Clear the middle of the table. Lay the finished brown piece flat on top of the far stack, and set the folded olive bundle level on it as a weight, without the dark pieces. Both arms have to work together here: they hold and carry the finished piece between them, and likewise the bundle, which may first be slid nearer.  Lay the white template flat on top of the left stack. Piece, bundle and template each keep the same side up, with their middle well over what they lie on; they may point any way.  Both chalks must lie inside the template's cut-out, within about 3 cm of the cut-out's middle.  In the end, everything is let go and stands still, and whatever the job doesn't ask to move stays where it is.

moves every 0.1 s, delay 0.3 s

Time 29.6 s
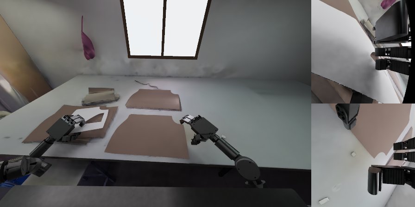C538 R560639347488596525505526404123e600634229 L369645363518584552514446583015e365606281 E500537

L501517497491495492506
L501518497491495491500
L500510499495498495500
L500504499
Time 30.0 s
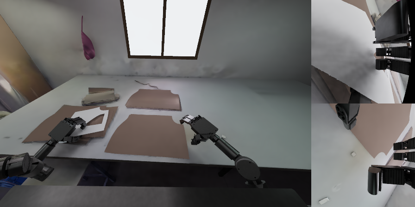C538 R560639347488596525505526404123e600634229 L369651362526587542502456590024e367604283 E500537

L501502499
L501502499
L501502499
L501502499
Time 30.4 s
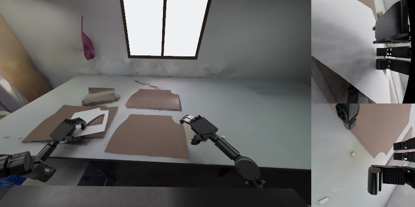C538 R560639347488596525505526404123e600634229 L369653362529587540496460591029e367603284 E500537

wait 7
L502502496495500501516
L503502492491500502516
L504500489490500502519
L504499489490500502516
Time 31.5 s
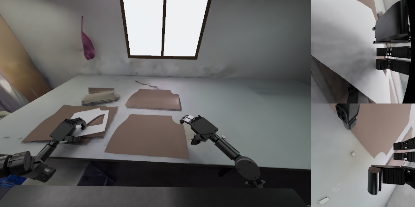C538 R560639347488596525505526404123e600634229 L369654362528588538496461592032e367601285 E500537

L504499487490500503526
L505499484491501503521
L505496482492501502524
L506495480492500502518
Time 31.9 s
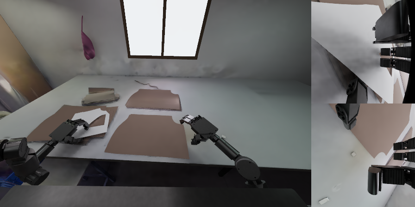C538 R560639347488596525505526404123e600634229 L371655357525594523497477597059e366588292 E500537

R499501501 L508491477494500502513
L510487473496500502507
R490502504500502499481 L519483485499501503500
R481503508499503499481 L527480500502503504500
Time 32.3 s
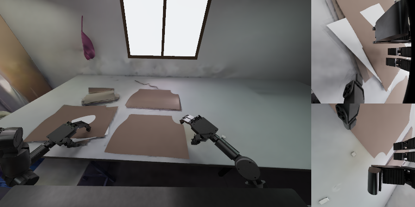C538 R560639347488596525505526404123e599634229 L373654347522597510498490599089e367577297 E500537

R471505512499504500471 L537478514505505506485e518474511
R464505515500506500468 L545476526507506507485e524471512
R466505513500505500485 L549480527506505505494
R470505511500504501481 L549486524505504505492
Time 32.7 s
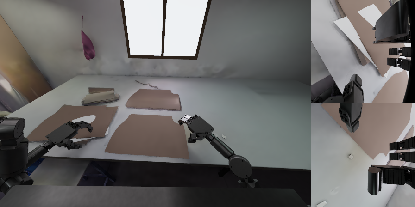C538 R554640350490596525502525403084e590634230 L382647343516598510502490599086e374569301 E500537

R478507507500503500496 L551496520504502505491
R483507504500502500495 L552503517502500503494
R488507502 L552508514500499501496
R491507500 L552511512500498500495
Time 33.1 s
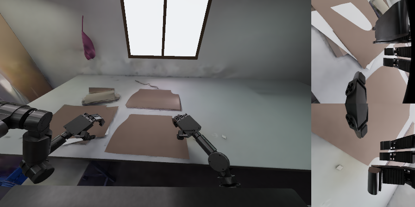C538 R541642355492596525496525403047e573630232 L403640354508598517509482598065e396564306 E500537

R491507500 L553512511500497499494e516496499
R491508500e505503501 L552513511499497500495e511497500
R491508500e505503501 L552512511499498499495
R493507501 L552513511499498499495
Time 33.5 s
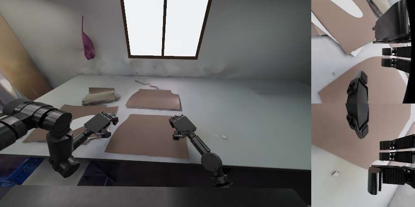C538 R536645356492596526494525403043e570629232 L426643360506598518507481598053e413564305 E500537

R496504501 L529508506
R499501500 L507502501e495501502
Le492500503
hold
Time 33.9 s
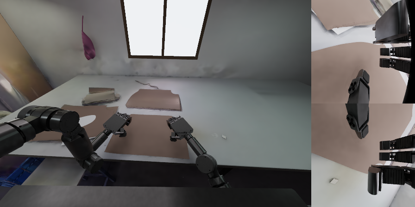C538 R533648356492596525494525403043e571629232 L447648364507598517504483598043e419564304 E500537

hold
hold
R499514497 L499514495
R498528494 L498527491
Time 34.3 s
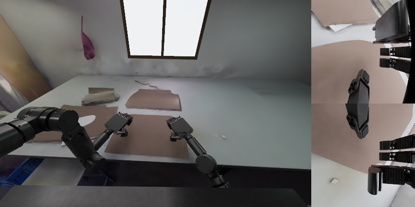C538 R533648356492596525494525403043e571629232 L448648365507598517504482598043e418565305 E500537

R499526494 L499526491
R500520495 L499521492e483520501
R500515496 L500515494e480516502
R500512496 L500512496
R500507486 L500507486
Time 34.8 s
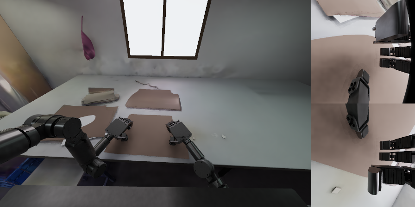C538 R532656354492596525494525403043e577631231 L447656362507598517503483599043e418572304 E500537

R500503477 L500502475
R500502474 L500501472e488507501
R500502473 L500501472e485508501
R499502473 L500501472
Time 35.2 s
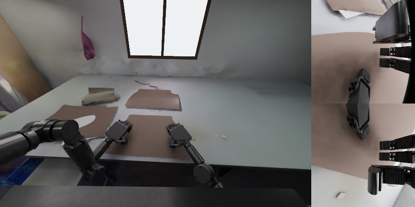C538 R532660350492596526493526404040e581632228 L447660357506598518503482598040e413578304 E500537

R500502474 L500501472
R500502474 L500501472
R500502474 L500500472e496512497
R500489479500500501505 L500488479500500500505e493500501
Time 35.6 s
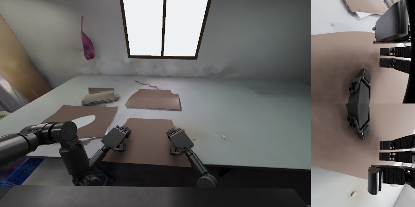C538 R532660339491596526494526404039e581631217 L446661345507598518503482598039e410580304 E500537

R500477484500499501505 L499476485500500498505
R501483469500498505515 L497482471501502495516
R502494452501497508513 L494492454502504493514
R502499446501496508518 L493497447501504492518
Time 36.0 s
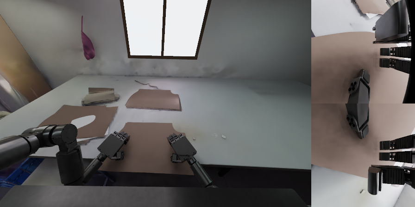C538 R532659329492596526494525403042e582630208 L447660334506598516504483599041e410583303 E500537

R501499445501495508515 L492497446500504490514
R502499444501495508519 L491496444500504488519e430544467
R502500444501496508514 L492496444501503489515e449539462
R501501468501498504506 L495498468500502494506
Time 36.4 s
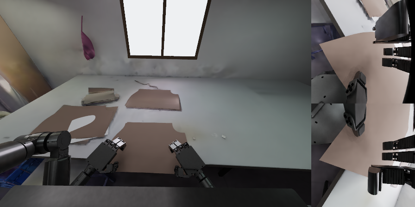C538 R532653309480594527496527404066e598626196 L444654315516597519508479598065e398592299 E500537

R501501492 L499500493
L500500501
hold
hold
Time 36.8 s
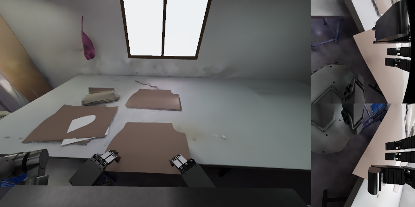C538 R532654291470592526498527404081e616622191 L441653297527594518509478597081e379605288 E500537

hold
R500509511507500503496 L502509510507499497496
R499519522514500506500 L505518520514500494500
R500521525517499506492 L505522522516500494493e500526477
R501519526517500507494 L505522523516499493500e501529472
R501516526514500506491e478516540 L504519521513500494492
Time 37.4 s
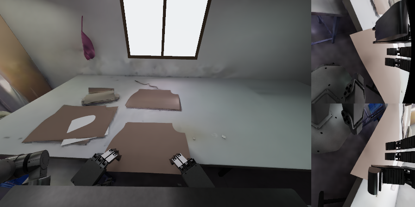C538 R532656295467588533497534406080e617625198 L442656301531592526508471595080e380608286 E500537

R500512525512500505490e473512535 L504515520511500496490
R499506523507501502484 L502509520507499498485
R500501522503501500482 L501503519502499500482e493504494
R500501511501500500489 L500501511500500500492e489501497
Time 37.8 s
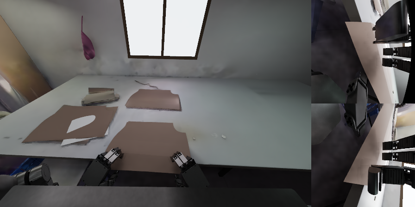C538 R533665305459576551493553415062e613633217 L444664311540580544505450586061e382618277 E500537

R500500503500500500486 L499501501500500500487
hold
hold
hold
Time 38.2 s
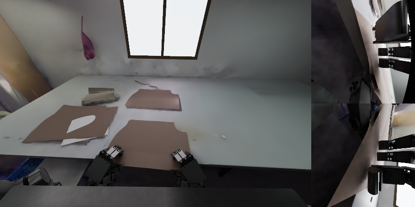C538 R533665312458572555492558419028e609634225 L444665318540578548503446584032e382620275 E500537

hold
R500500500500500500486 L500501500500500500486
R500500500500500500486 L500501500500500500486
hold
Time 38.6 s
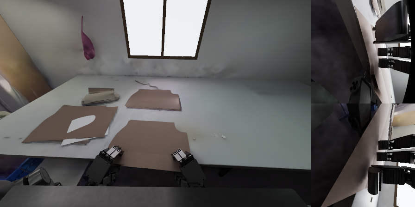C538 R533665312458572555492558419028e609634225 L444665317541578548503446584031e383620275 E500537

L500501500500500500506
L500501500500500500505
hold
hold
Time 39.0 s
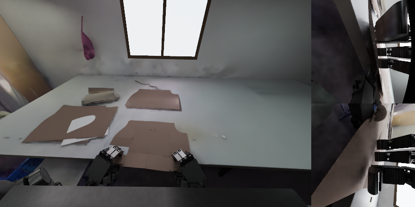C538 R532664312458572555492558419015e609634225 L445664318541577549502446584016e383620275 E500537

hold
R500500500500500500484 L500501500500500500489
R500500500500500500484 L500501500500500500489
hold
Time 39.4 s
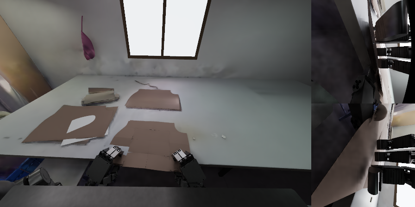C538 R532664312458572555492558419015e609634225 L445664318541577549502446584016e383620275 E500537

hold
hold
hold
hold
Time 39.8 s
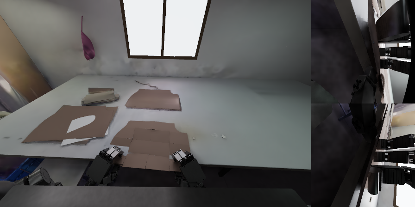C538 R532664312457571555492558419006e609634225 L445664318542577548502446584010e383620275 E500537

hold
hold
hold
hold
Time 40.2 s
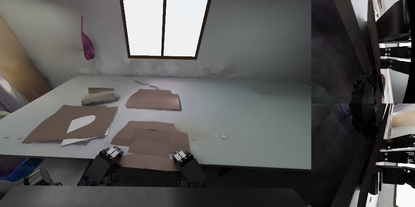C538 R532664312457571555492558419006e609634225 L445664318543576548502446584008e383621275 E500537

hold
R497489501502500501500 L502489501502500500500
R494476503504500502500 L506476503504500499500
R493473503505500502500 L507472503505500498500
R493472503505500503500 L507472503505500497500e488494504
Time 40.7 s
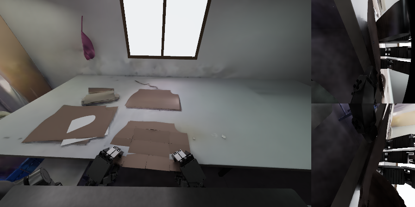C538 R532663313457571556492558419003e609634225 L445663318542576549502445584007e383620275 E500537

R493469504505500503500 L507470505505500497500e483493503
R494467506505500502500 L506467506505500498500
R496462509505499502500 L503461510504501498500
R498456512504499502500e499499494 L501456514504501498500
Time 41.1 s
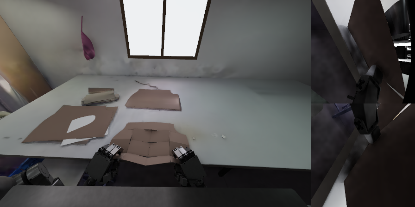C538 R530652315456566561489563424000e609634224 L447652319542572555501439579000e380616279 E500537

R500454514504500502500e497500493 L500453515504500498500e478479511
R501454515504501502500 L500453515504500498500e476480507
R500452517503500502500 L499453518504500498500
R499453518503499501500 L500453518503501498500
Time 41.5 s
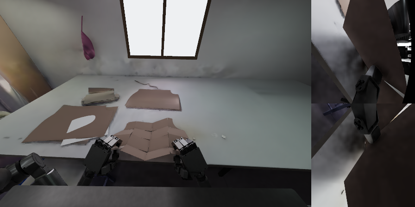C538 R529635319454560565488568428000e610634223 L449635323545567559499435576000e374608285 E500537

R500453521 L500453522
R500454524500500500500 L500453525500500501500
R500453526498500500500 L499453527499499501500
R500452528498500500500 L499453528498499501500
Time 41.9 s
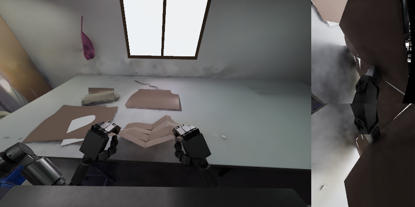C538 R529617325453557567487571431000e609634224 L449616329547563561498431573000e367599289 E500537

R500453528498500499500 L500453528
R500453528 L500453529499500501500
R500454528498500500500 L499453529498500501500
R500453528497500499500 L499452529
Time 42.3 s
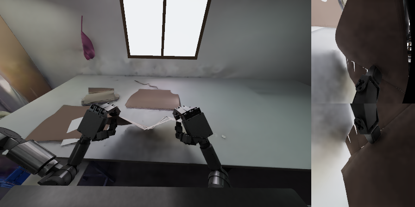C538 R528594338453559566488570429000e600635232 L450594342547565560498433574000e361580295 E500537

R500472515 L499473516
R500492503 L499494503
hold
hold
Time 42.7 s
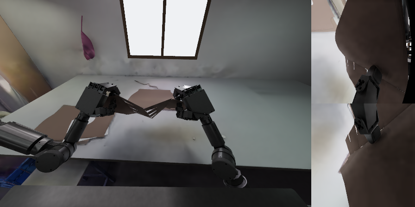C538 R529575349454561564488568427000e585633242 L450574354547567558499435576000e357565296 E500537

hold
hold
hold
hold
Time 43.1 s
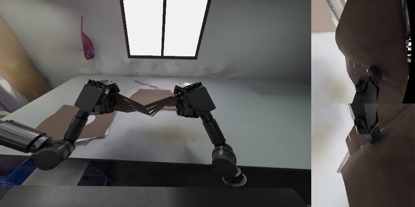C538 R529574350454561565488568428000e584633244 L450573354547566559499434575000e357564296 E500537

hold
hold
hold
B505500500
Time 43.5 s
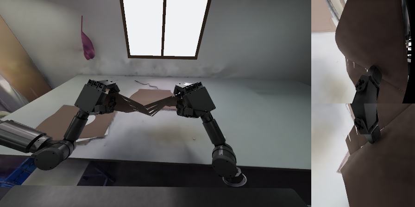C538 R529574349454561565488568427000e584633244 L450573354546566559499434575000e357564296 E500537

B510500500
B515500500
B519501500
B520501500
B520501501
B520502501
B520502500
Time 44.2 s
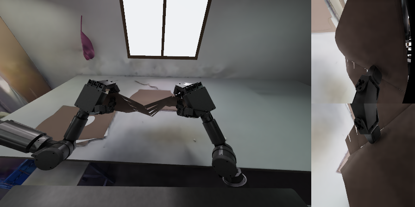C538 R529574349454561565488568427000e584633244 L450573354546566559499434575000e357564296 E500537

B520502500
B520502500
B520503501
B520503501
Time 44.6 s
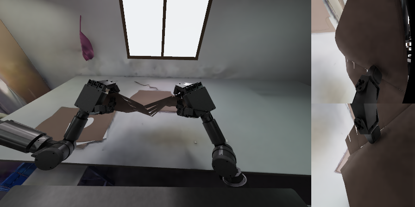C538 R529574349454561565488568427000e584633244 L450573354546566559499434575000e357564296 E500537

B520503501
B520503501
B520503500
B520503500
